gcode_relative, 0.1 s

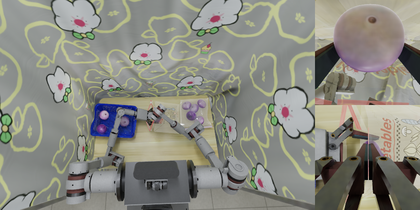R 427 -7 175, 34 -4 -94, -6 -100 2, 1. L 419 -29 97, -9 -90 -43, 100 -9 -2, 77. Camera 63 -7 1347, 35 -1 -94, -3 -100 0

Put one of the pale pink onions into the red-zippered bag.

T1 G91 G1 X0.0 Y0.0 Z0.0 A0.0 B0.0 C0.0 S0.0
T2 G91 G1 X0.7 Y1.4 Z1.8 A-2.2 B0.5 C0.1 S77.9
